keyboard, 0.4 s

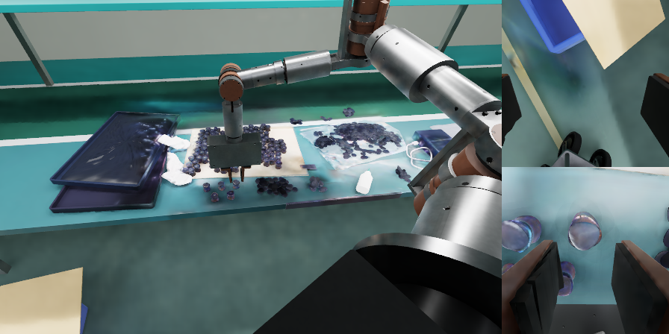R -42 526 519, 0 100 0, 99 0 12, 27. L -658 617 50, -15 97 18, 24 -15 96, 72. Base. Head -35 43. Camera 582, 0 68 73, 100 0 0

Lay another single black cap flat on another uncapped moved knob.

R> d12 r1 w15 q3
